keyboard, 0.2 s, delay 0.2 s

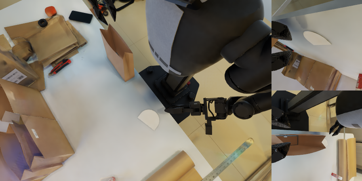R -120 579 536, 43 67 -61, -82 0 -58, 36. L 165 792 157, -93 37 2, -35 -85 -41, 25. Camera 875, 0 95 31, 100 0 0

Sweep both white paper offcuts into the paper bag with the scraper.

esc
